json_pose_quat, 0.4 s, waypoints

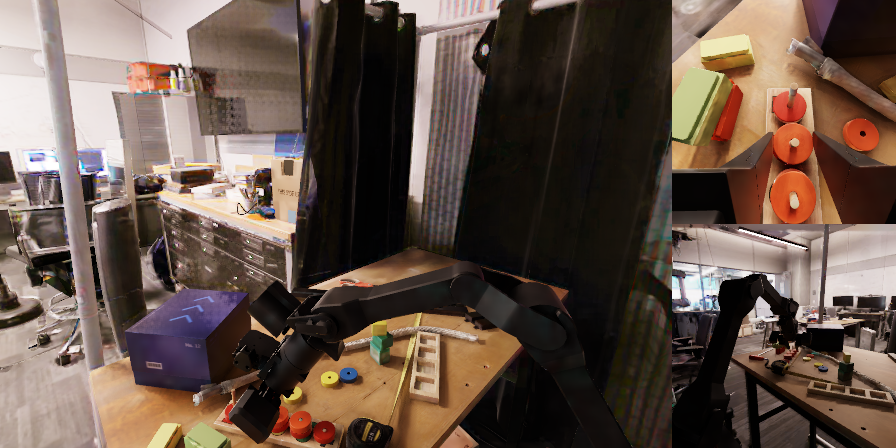R 531 143 43, 56 19 -81, 32 -95 0, 33. Camera 158 447 480, 54 -80 -25, -83 -56 -1
{"arm": {"position": [0.531, 0.143, 0.043], "rotation": [0.050, -0.938, -0.155, -0.307], "gripper": 0.033}}

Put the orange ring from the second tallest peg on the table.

{"arm": {"position": [0.530, 0.142, 0.092], "gripper": 0.030}}
